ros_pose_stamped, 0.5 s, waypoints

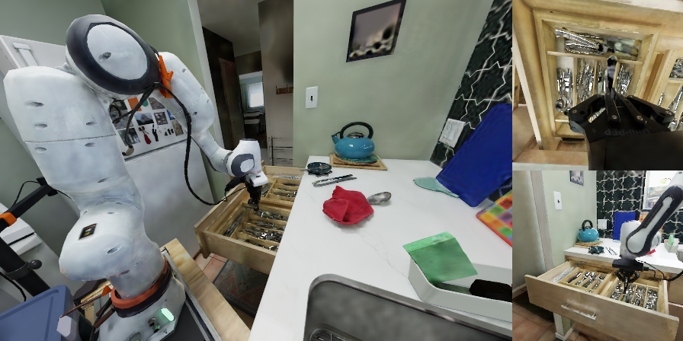R 458 8 -81, -1 0 -100, 92 39 -1, 9. Camera 42 -438 396, 64 65 -41, 68 -73 -10
pose: {position: {x: 0.4576, y: 0.0084, z: -0.0814}, orientation: {x: -0.552, y: -0.834, z: 0.001, w: 0.004}}
gripper: {position: 0.0085}

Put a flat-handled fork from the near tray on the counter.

pose: {position: {x: 0.4588, y: -0.0181, z: 0.0755}, orientation: {x: -0.552, y: -0.834, z: 0.002, w: -0.003}}
gripper: {position: 0.0005}
